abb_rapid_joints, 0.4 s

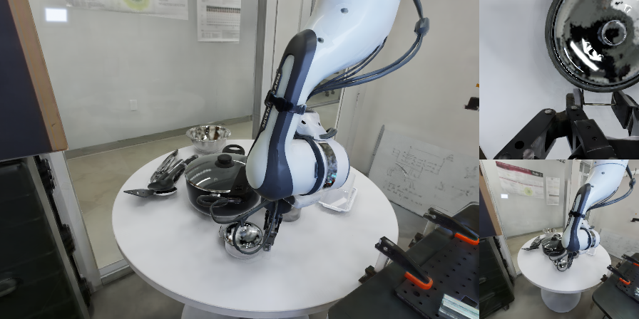R joints 25 40 6 -137 42 183 125, 417 198 34, 7 8 -99, 69 -72 -1, 32. Camera 37 552 518, 74 -51 -45, -56 -83 3
MoveAbsJ [25.3,39.9,5.9,-136.9,41.6,182.9,124.8], vmax, fine, tool0;
g_MoveTo 32.1;

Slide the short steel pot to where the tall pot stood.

MoveAbsJ [10.3,35.0,15.2,-147.3,41.3,189.1,117.9], vmax, fine, tool0;
g_MoveTo 0.0;
